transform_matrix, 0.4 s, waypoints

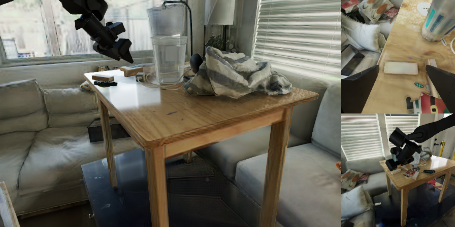R 549 306 49, 67 2 -74, 3 -100 0, 86. Camera 108 -440 182, 62 68 -39, 74 -68 -1
matrix: 0.743 0.027 0.668 0.549 0.021 -1.000 0.018 0.306 0.669 0.001 -0.744 0.049; gripper: 0.086

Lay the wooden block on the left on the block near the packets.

matrix: 0.740 -0.014 0.672 0.559 -0.010 -1.000 -0.010 0.307 0.672 0.001 -0.740 0.016
